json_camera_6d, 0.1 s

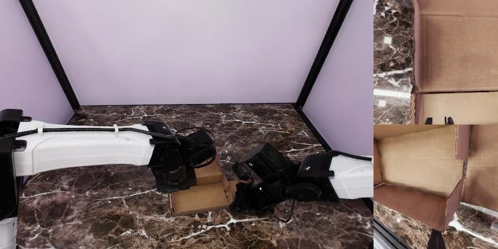R 129 232 537, -51 57 64, 86 30 42, 0. L -26 177 573, 4 52 85, 98 -18 6, 10. Camera 580, -1 -76 -65
{"right": {"position": [0.129, 0.232, 0.537], "rotation": [-0.053, -0.765, 0.642, 0.856, 0.295, 0.423], "gripper": 0.000}, "left": {"position": [-0.026, 0.177, 0.573], "rotation": [-0.188, -0.834, 0.519, 0.981, -0.182, 0.063], "gripper": 0.010}}

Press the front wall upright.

{"right": {"position": [0.120, 0.222, 0.535], "rotation": [-0.033, -0.780, 0.625, 0.822, 0.334, 0.461], "gripper": 0.000}, "left": {"position": [-0.009, 0.171, 0.575], "rotation": [-0.199, -0.818, 0.540, 0.977, -0.212, 0.039], "gripper": 0.004}}
